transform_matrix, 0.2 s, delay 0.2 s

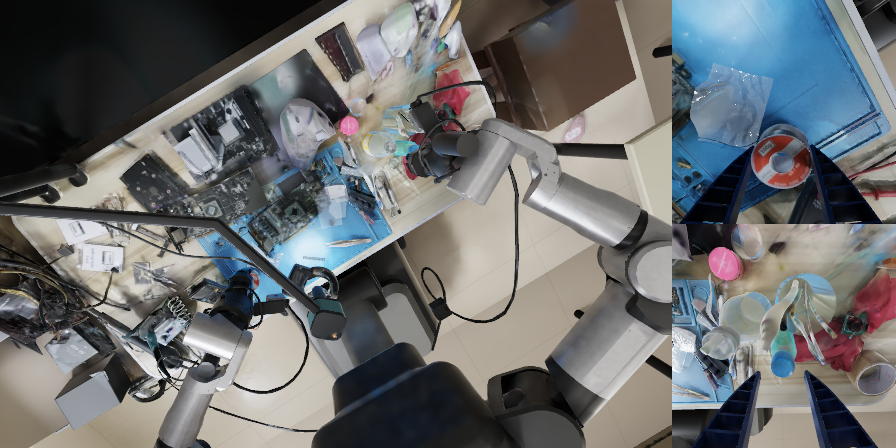R 363 -348 172, 0 0 -100, 0 -100 0, 43. L 264 177 34, -8 -12 -99, -84 54 0, 55. Camera 582 -104 1003, -30 0 -95, -49 -86 15
right matrix: 1.000 0.001 -0.003 0.363 0.001 -1.000 -0.001 -0.348 -0.003 0.001 -1.000 0.172; gripper: 0.043
left matrix: -0.535 -0.841 -0.078 0.264 -0.833 0.540 -0.118 0.177 0.142 0.002 -0.990 0.034; gripper: 0.055

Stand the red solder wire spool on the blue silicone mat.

right matrix: 1.000 0.000 -0.003 0.363 0.000 -1.000 0.000 -0.348 -0.003 0.000 -1.000 0.171; gripper: 0.044
left matrix: -0.592 -0.802 -0.080 0.250 -0.795 0.597 -0.110 0.163 0.136 -0.002 -0.991 0.038; gripper: 0.044
